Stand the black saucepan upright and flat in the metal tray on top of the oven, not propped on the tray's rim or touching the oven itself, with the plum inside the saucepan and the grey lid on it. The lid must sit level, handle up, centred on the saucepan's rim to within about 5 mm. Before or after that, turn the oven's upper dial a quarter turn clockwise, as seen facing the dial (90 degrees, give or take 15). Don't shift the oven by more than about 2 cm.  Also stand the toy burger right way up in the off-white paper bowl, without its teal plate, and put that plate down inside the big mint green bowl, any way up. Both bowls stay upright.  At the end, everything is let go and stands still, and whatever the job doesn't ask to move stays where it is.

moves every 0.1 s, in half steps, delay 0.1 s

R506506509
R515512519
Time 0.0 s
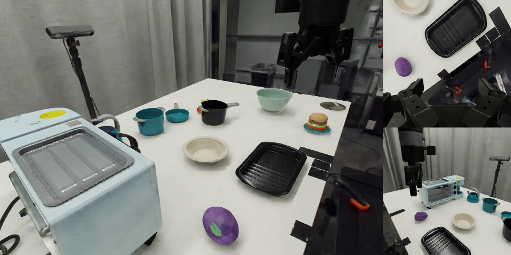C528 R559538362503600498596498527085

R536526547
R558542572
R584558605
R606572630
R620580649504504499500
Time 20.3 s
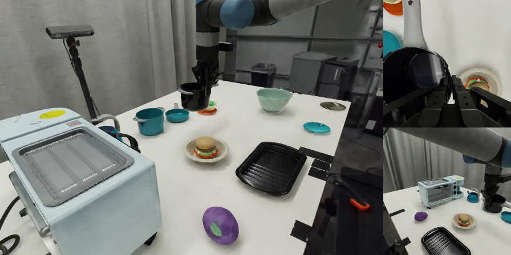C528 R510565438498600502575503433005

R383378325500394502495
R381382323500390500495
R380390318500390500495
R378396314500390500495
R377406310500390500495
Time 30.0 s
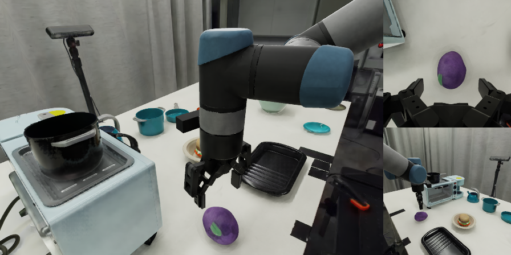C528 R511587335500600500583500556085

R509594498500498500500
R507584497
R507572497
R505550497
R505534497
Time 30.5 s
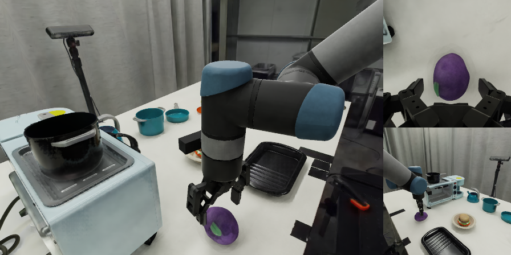C528 R512599335500600500582500557085

R504520499
R504512499
R502508498
R502506498
R502506498
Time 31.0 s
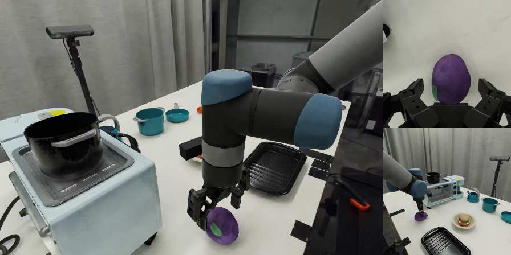C528 R512602335500600500582500557085

R502504498
hold
hold
hold
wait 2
R500498500500500500460
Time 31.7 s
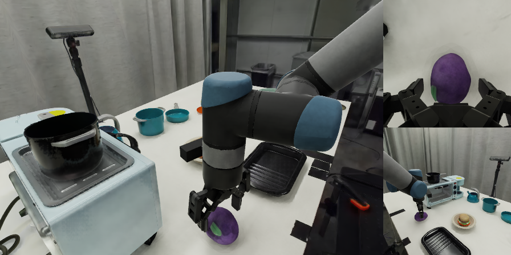C528 R513603334500600500582500557085

R500498500500500500460
R500498500500500500460
hold
R500498500500500500460
R498498500500500502460
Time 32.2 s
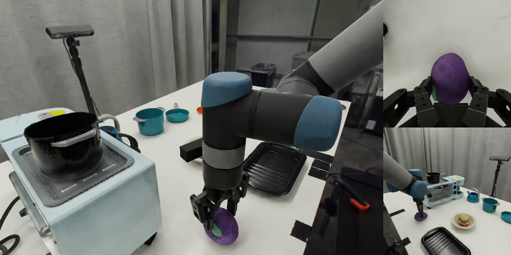C528 R513603334500600500582500557052

R498498500500500502460
R498498500500500502460
R500500500500500500460
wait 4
R500488500
R500474500
R500434502
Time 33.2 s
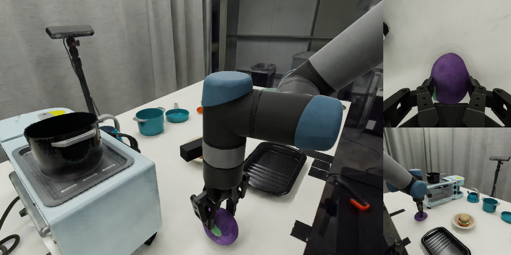C528 R513602334500600500582500557049

R498398502
R491352502
R487318504
R477292504
R467278504
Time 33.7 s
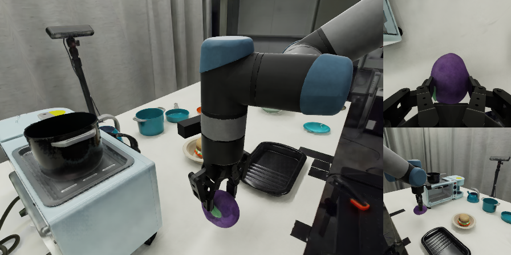C528 R512586335501600500582500557049

R450274505
R436274504502502502490
R414282504502514502490
R396290503502526502490
R369310504500528500490
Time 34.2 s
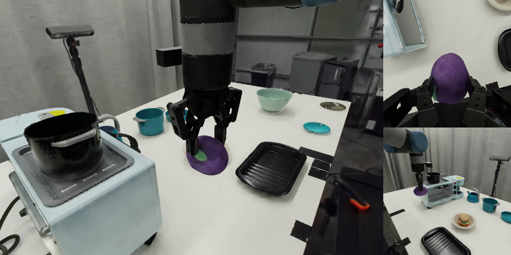C528 R504554336500600500583500555049

R347328502500524500490
R323358501500516500490
R305384500500508500490
R289420499
R278450499
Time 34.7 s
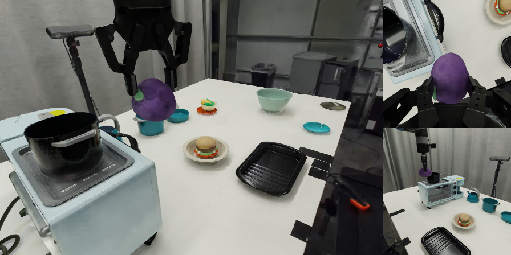C528 R480529337500600500589500546049

R289482497
R303504495
R344518495
R381522496
R422520495
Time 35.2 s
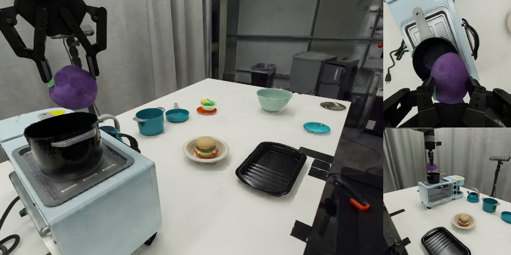C528 R451525337500600500589500546049

R454514495
R474510497
R486508497
R493506497
R494504497
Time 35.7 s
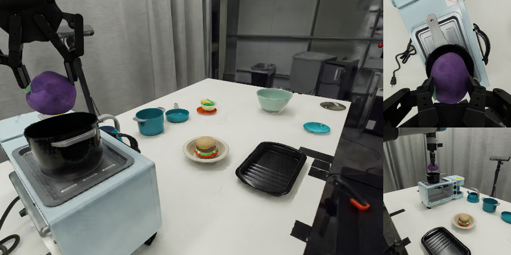C528 R444526336500600500589500546049

R496504497
hold
hold
hold
hold
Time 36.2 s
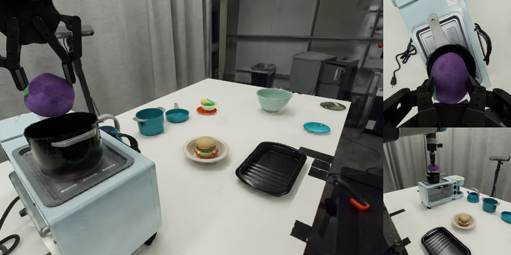C528 R443527336500600500589500546049

hold
R502512500
R502526500
R502556502
R502580502
R502596502
R502606502
R502594502
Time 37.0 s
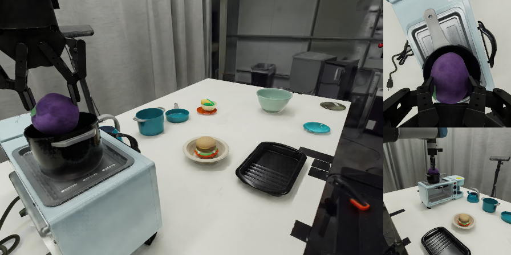C528 R443537336500600500589500546049

R504580503
R504554503
R504530503
R504514503
hold
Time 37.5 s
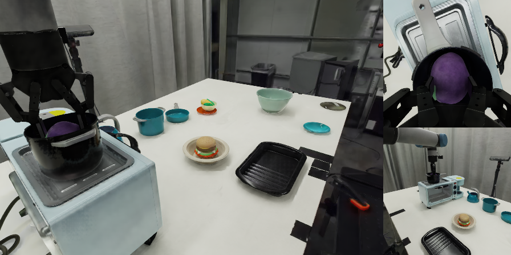C528 R443549336500600500589500546049

R502496502
R502494502
R502494502
R502494502
R502496500
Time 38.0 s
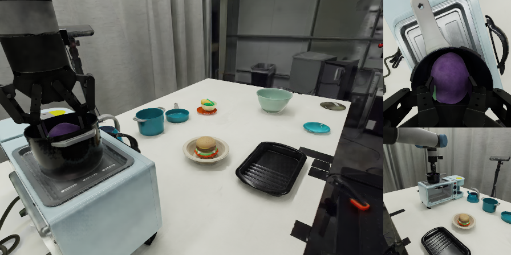C528 R443549336500600500589500546049

hold
hold
hold
R498502500500500500514
R498502500500500500513
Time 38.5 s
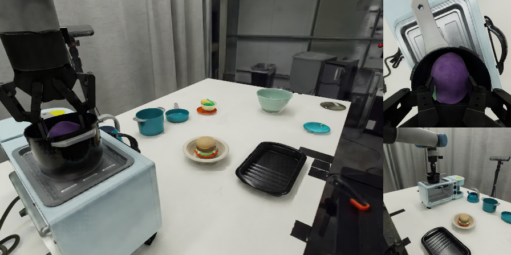C528 R443548336500600500589500546049

R498502500500500500513
R500502500500500500513
R500502500500500500510
hold
hold
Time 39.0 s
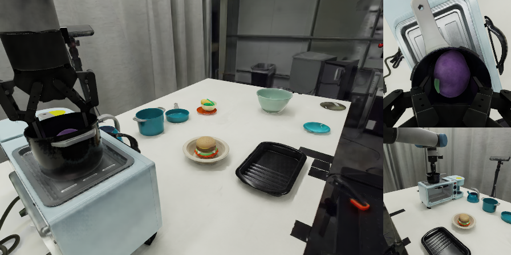C528 R443548336500600500589500546062

hold
R500488500
R500474500
R500444500
R500418500498502500500
R503408517490508500500
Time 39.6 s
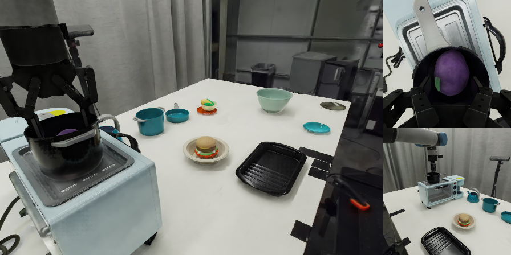C528 R443546336500600500589500546062

R506406534481514503500
R514428578462528505500
R519450614446540506500
R520482642431552509500
R519506656419560511500
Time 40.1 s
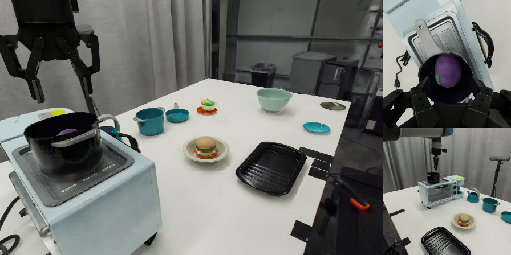C528 R444534344498599487593507537062

R515530658412566512500
R513546655408568513500
R509562648406570513500
R505572644404570512500
R501586636404572512500
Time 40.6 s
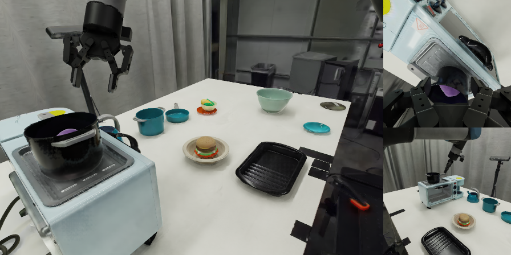C528 R447538366481584449598521498062

R497596632404572512500
R492614629404572512500
R488628628404570512500
R482636615415564510500
R480640604423558510500
